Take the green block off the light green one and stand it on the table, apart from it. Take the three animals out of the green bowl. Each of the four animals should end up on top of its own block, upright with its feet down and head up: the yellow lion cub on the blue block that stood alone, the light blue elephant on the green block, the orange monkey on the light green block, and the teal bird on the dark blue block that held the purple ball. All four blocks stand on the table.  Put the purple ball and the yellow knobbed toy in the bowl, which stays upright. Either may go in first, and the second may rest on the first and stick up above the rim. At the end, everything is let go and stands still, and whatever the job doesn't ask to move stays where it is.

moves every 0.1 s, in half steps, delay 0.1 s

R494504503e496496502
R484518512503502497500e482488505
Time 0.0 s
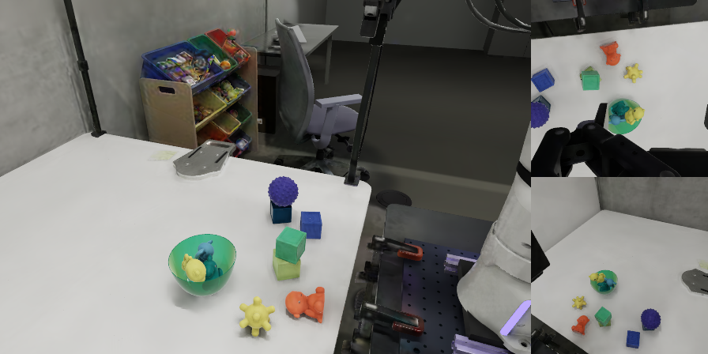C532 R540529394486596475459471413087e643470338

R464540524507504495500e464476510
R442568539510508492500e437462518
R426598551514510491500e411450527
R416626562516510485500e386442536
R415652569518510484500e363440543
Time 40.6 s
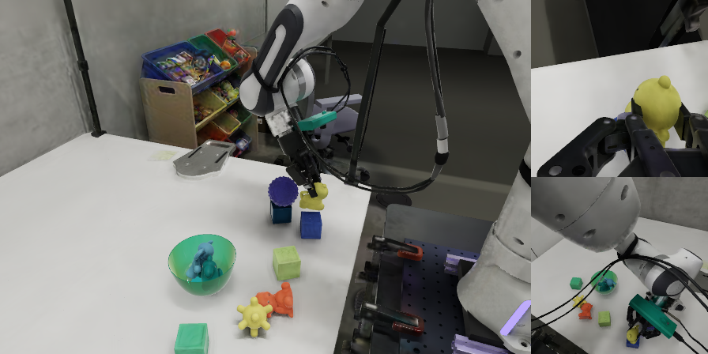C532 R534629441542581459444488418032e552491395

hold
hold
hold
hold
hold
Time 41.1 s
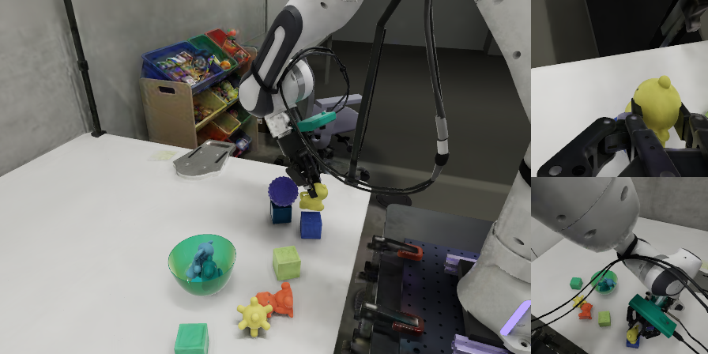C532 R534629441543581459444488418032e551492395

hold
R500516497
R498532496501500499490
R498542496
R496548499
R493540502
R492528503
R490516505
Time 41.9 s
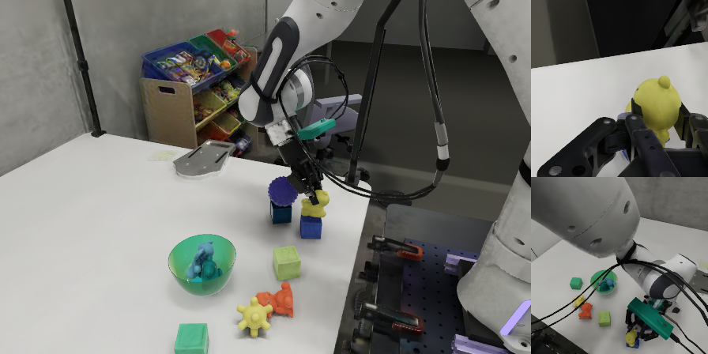C532 R535634440545579459445489417032e549495396

R489510503504502504490
R489508503504504504490
R490508502504504504490
R493506499
R493506496
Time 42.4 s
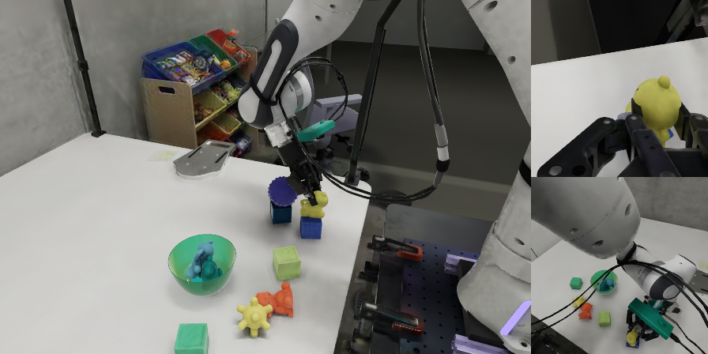C532 R534635441544580460444490417032e549495396

R495508493
R498512493
R500514494
R501512496
R501508496497502503540
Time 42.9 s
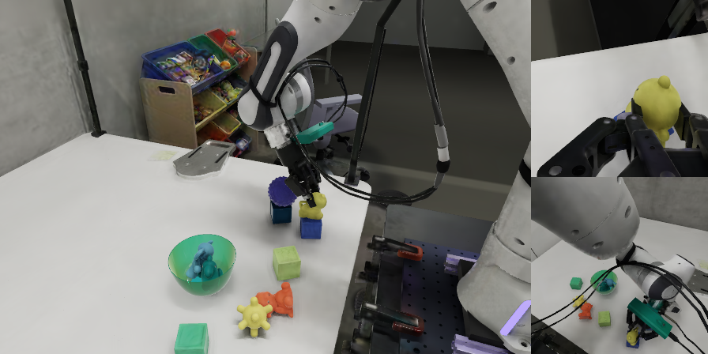C532 R534637441544581461445490417032e549496396

R501506496497502503540
R501504496497502503540
R501504496497502503536
R498502496497502503526
R500502497497502503517
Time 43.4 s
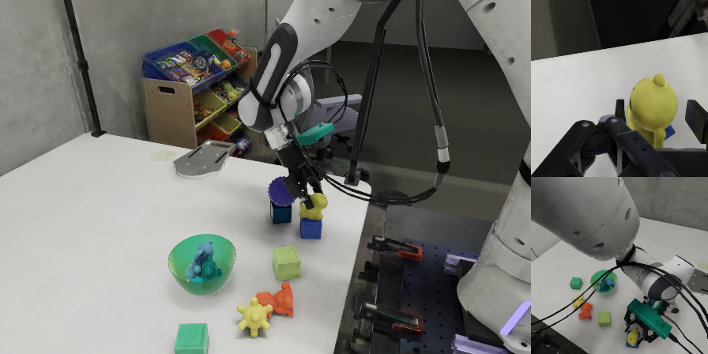C532 R534637441544581461444490418069e548496396

R496492502499500501507
R490482508
R474452517499498501484
R456424525499496501485
R444410511499482507487
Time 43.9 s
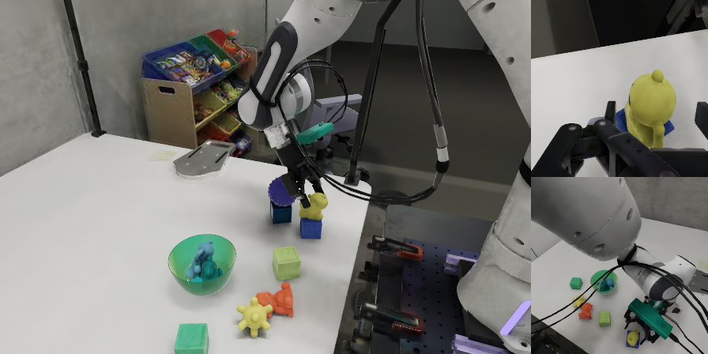C532 R532636442543581461444490418069e549496396

R439410493499468513500
R438424470499454516500
R443440456502446515500
R453458454502442515500
R464472459504442517500
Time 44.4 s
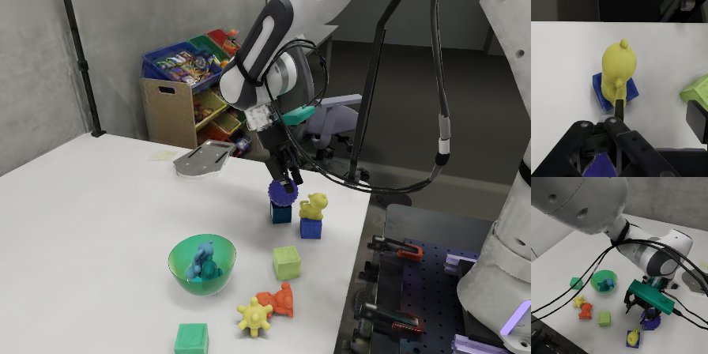C532 R517624439540586469464484408060e550489390

R470480465504442517500
R472482469504442517500
R469482469504442517500
R466482466505442518500
R466482466504440520500
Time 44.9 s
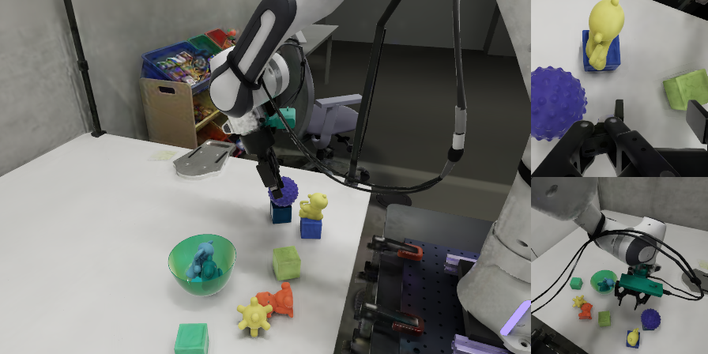C532 R508624433537591481494482402060e551484385

R466484466504440520500
R466482466504440520500
R465484468505442518500
R460484464505442518500
R454484461504442517500
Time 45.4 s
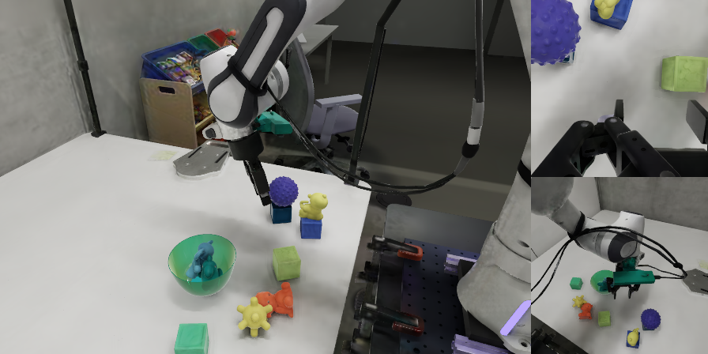C532 R499624426527596493528485405060e553480380

R449486458504440517500
R447488457505440518500
R444496457505440518500
R443502456505442518500
R452504461504442520500
